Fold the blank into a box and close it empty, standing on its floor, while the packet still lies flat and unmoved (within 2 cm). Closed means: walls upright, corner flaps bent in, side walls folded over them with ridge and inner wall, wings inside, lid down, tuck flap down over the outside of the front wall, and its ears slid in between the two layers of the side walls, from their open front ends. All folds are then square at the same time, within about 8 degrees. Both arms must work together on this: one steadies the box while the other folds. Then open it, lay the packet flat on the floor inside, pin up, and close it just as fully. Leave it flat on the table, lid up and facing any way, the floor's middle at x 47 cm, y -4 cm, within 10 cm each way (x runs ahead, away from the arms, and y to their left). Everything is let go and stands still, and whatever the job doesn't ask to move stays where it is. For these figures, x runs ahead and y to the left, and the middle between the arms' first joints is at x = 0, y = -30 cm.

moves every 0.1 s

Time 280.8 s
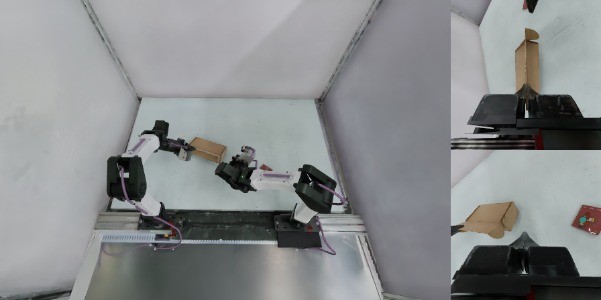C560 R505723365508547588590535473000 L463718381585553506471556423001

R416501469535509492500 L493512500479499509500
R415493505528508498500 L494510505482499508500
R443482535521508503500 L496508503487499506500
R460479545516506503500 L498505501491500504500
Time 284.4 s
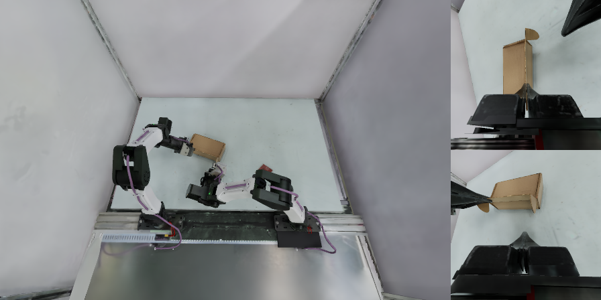C560 R482729359500540592591539483000 L461725384581559501468545417001

R538474479457452529500 L498505493508500495500
R535476523462458532500 L497500494506500497500
R526483552467464531500 L497500493503500498500
R506500548476472522500 L497500493
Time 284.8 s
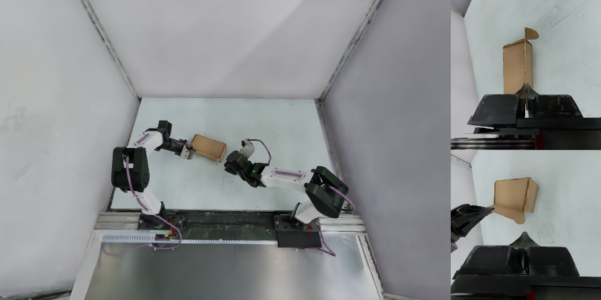C560 R501722372467564570579559484000 L462726383582557503468549419001

R495514532482477514500 L497500493
R480512518488481510500 L497500493
R472503518493485510500 L497500493
R478494518497490509500 L497500494
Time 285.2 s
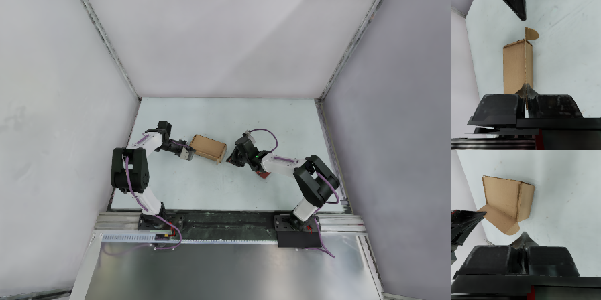C560 R500729378455571553578561484000 L462726382582557503468551420001

R486492515500494507500 L498500496
R490492508501496505500 L499499498
R490492505502496505500
R490492506502497504500
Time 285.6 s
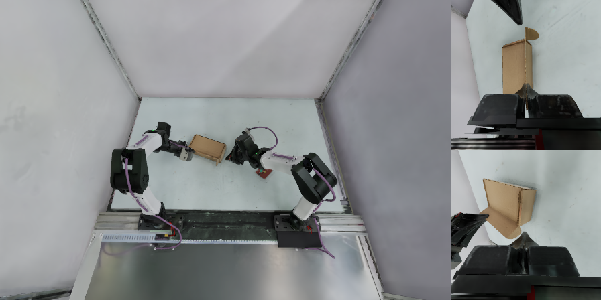C560 R499729380453571552577562485000 L462726382583556503468551420001

R491492507502497504500
R492493507502498504500
R495496505502498503500
R498499503
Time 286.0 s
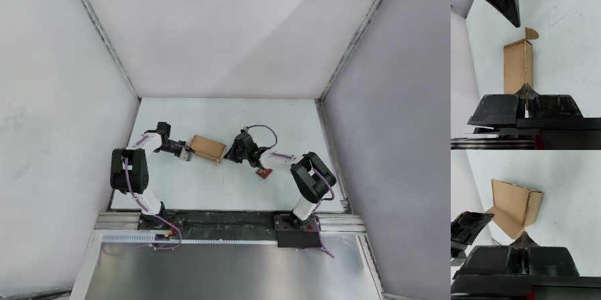C560 R497727381449568552575565488000 L461726382583556503468551420001

hold
R501502501
R502502500
R502501500
R501501499
hold
hold
R501501499
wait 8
R499505505
R497508509
